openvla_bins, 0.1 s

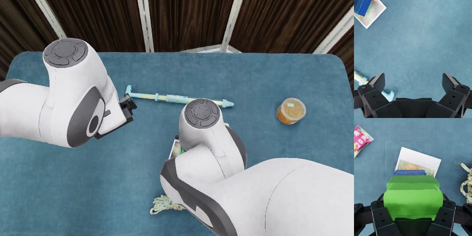R 49 108 773, 0 36 93, 2 93 -36, 60. L -178 12 692, 0 36 93, -86 48 -19, 85. Camera 854, 1 -36 -93

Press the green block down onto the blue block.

128 128 128 128 128 128 59 128 128 128 128 128 128 255
